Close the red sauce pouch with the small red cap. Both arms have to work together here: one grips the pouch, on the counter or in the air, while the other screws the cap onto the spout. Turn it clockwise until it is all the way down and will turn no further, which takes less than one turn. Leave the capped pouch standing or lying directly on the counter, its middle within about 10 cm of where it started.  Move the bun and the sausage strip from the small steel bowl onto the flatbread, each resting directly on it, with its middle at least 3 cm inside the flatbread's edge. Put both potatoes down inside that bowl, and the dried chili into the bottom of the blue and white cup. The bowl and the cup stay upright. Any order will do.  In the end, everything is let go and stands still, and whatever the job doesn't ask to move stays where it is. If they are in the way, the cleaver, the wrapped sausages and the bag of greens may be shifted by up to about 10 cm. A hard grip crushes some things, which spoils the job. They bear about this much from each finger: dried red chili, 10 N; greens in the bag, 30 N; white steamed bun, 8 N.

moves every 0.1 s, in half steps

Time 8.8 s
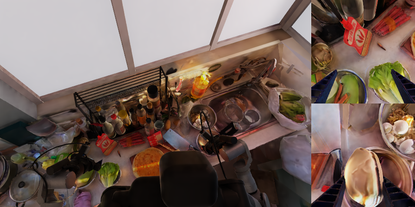C563 R572774319472587540568489573058e610732237 L407752292518583553594502466103e405695194

R433494467500476500500
R431496469500476500500e515490510
R429496470502476500500e516488516
R433498469500474500500
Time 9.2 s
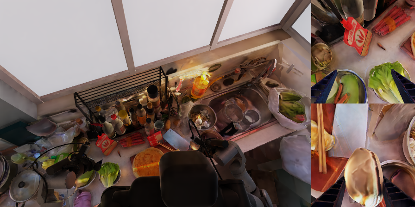C563 R560774313467587535557489581058e611731238 L407752292518583553594502466103e405695194

R433498469500476500500
R431500469500476500500
R429500468500476502500e501498528
R431500469502476500500e505496533
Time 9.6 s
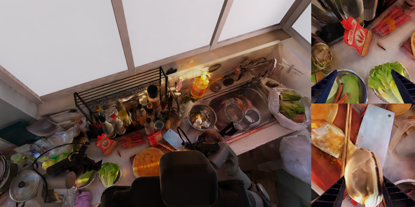C563 R546774307461587529543490590058e610732243 L407752292518583553594502466103e405695194

R433502469502474500500
R431502467500474500500
R433500469500476500500
R429500468500476500500e483506544
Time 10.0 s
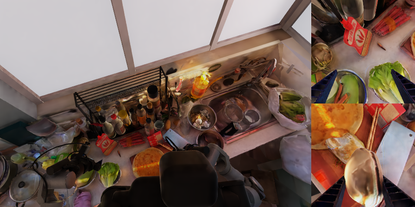C563 R532774299457588521525489596058e606735250 L407752292518583553594502466103e405695194

R431500469500476500500e485502549
R435504469502476500500
R433504469500476500500
R433504467500476500500
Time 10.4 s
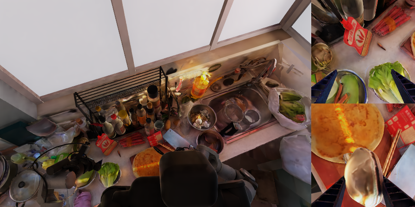C563 R518775293454588514509489599058e600736259 L407752292518583553594502466103e405695194

R433502471500476500500e468500551
R433504467500476500500e468496555
R435502469502476500500
R435502467500476500500
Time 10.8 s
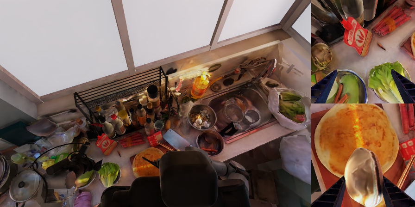C563 R506775288452587507495489599058e593737267 L407752292518583553594502466103e405695194

R435504469500474500500
R435504469500476500500e453492547
R435506467500472500500e454484553
R435508469500466500500
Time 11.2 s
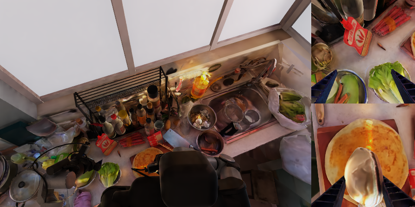C563 R491776280451587497474489596058e583736276 L407752292518583553594502466103e405695194

R458508479500478500500
R473522487500494498500
R473536487e485498508
R481536488e495496510
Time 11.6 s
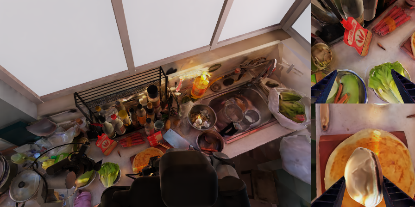C563 R485781277452587494468489594058e577736278 L407752292518583553594502466103e405695194

R496530498
R502516500
R502506498
R500502498500500500518
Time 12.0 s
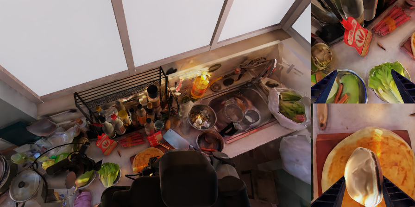C563 R485784277452588494468489594061e577735278 L407752292518583553594502466103e405695194

R500502498500500500518
R500502498500500500511
hold
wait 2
R508472501
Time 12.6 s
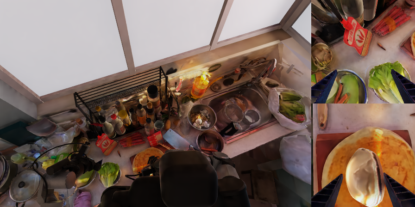C563 R485783277452588494468490594075e577735279 L407752292518583553594502466103e405695194

R516442502
R513424507
R513424507e501464546
R507454507e504472537
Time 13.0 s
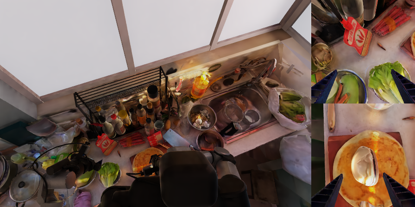C563 R488771277452588493468490594075e577732284 L407752292518583553594502466103e405695194

R501482508
hold
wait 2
R505500507e506500499
R522506524496506500500e523502490
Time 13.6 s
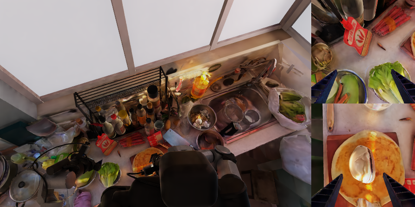C563 R489770279452588494468489594075e580730285 L407752292518583553594502466103e405695194

R547518547492516497500e546504481
R575528570490522495500e566504469
R606534582487526493500e581502458
R636538587487532491500e592496447
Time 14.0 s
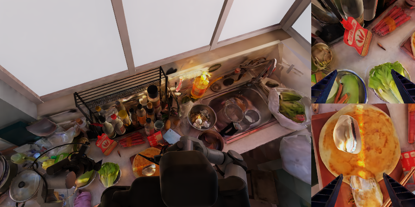C563 R507775293455589494482498598075e593730278 L407752292518583553594502466103e405695194

R664540586489534489500e601486438
R687534574489534489500e602474430
R703524562493532487500e600462426
R708512548497528486500e592452427
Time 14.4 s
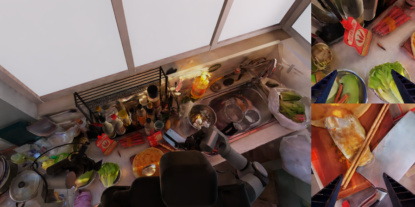C563 R545781307461592498503504600075e613724264 L407752292518583553594502466103e405695194

R701498535499524486500e580444432
R687484524501520486500e567440441
R663474515501514486500e555440452
R632472510503510486500e540448462
